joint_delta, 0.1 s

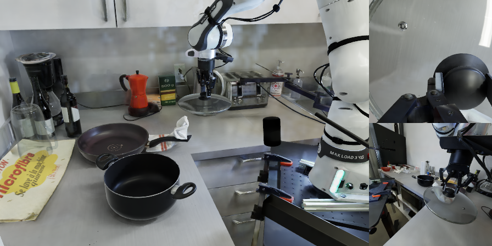R joints -20 25 -18 -111 9 135 -86, 496 -377 221, -1 -1 -100, -68 73 0, 46. Camera 225 808 631, 27 -87 -42, -95 -30 0

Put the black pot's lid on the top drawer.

R471600527556542539457460
